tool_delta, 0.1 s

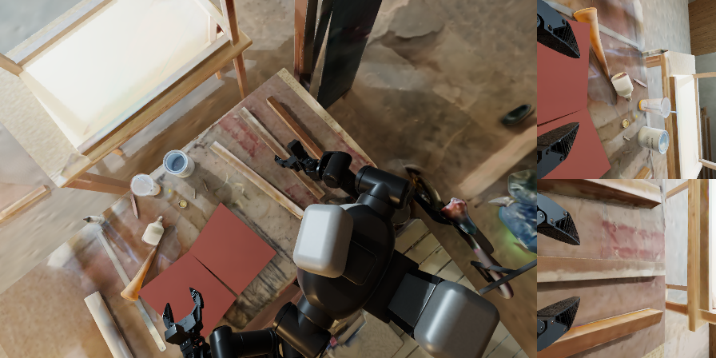R 61 1260 301, -46 73 50, 74 0 67, 76. L -344 1107 -295, -47 60 64, 82 3 57, 92. Camera 1335, 0 99 13, 100 0 0

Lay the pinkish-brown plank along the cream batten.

R496501506500500500499
